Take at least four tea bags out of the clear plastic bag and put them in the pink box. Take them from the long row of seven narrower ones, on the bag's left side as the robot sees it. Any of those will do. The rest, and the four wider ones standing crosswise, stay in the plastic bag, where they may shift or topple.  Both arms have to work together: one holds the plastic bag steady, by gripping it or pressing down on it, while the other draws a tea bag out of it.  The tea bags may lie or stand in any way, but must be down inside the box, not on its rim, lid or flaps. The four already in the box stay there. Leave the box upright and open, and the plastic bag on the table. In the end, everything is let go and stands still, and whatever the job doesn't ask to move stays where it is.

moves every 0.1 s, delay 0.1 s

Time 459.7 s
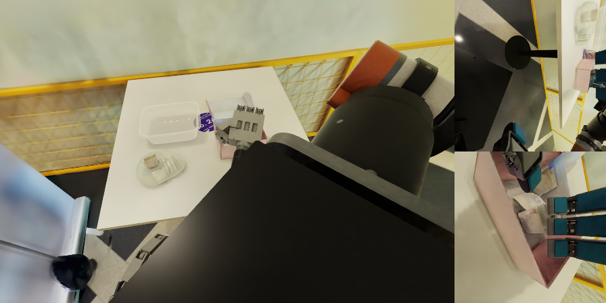C553 R504653385493596526430514430020e564636326 L471655254534588534473475593143e445635132 E448553

R496473497
R493469497
R492472498
R493477499
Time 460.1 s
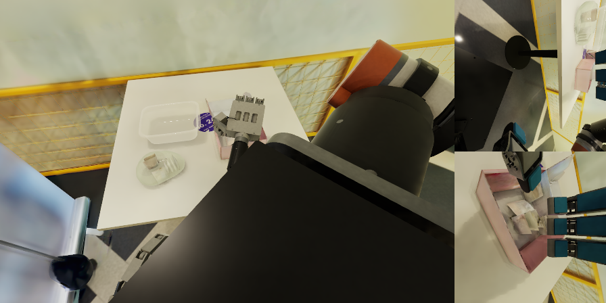C554 R503643384493596526430514430020e562636326 L471655254534588534473475593143e445635132 E448553

R495483499
R497488499
R498494499
hold
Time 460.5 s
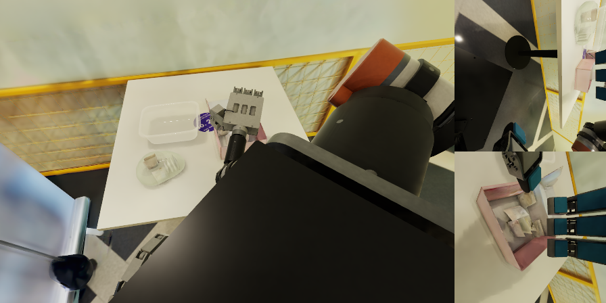C554 R501635383493596526430514430020e558636326 L471655254534588534473475593143e445635132 E448553

hold
hold
hold
hold
